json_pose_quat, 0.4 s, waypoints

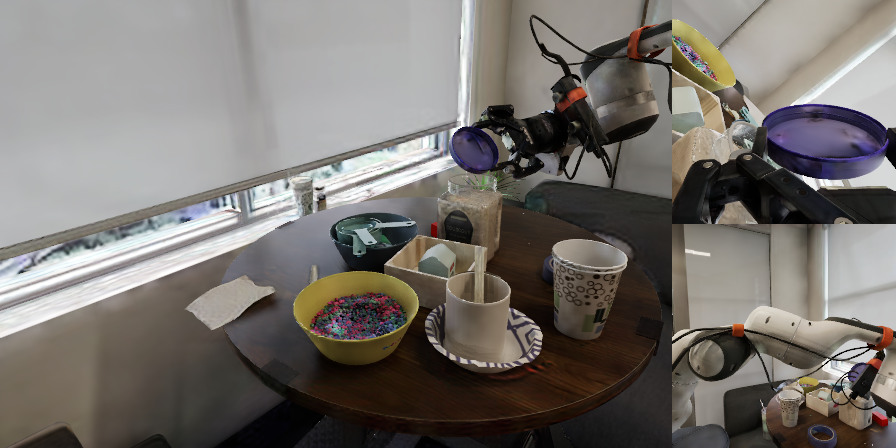R 688 -111 209, 32 95 -2, 63 -19 75, 86. Camera 292 618 401, 69 -62 -38, -69 -72 -7
{"arm": {"position": [0.688, -0.111, 0.209], "rotation": [0.137, -0.356, -0.621, -0.685], "gripper": 0.086}}

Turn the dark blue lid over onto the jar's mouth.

{"arm": {"position": [0.683, -0.105, 0.226], "rotation": [-0.139, -0.090, -0.727, -0.666], "gripper": 0.076}}
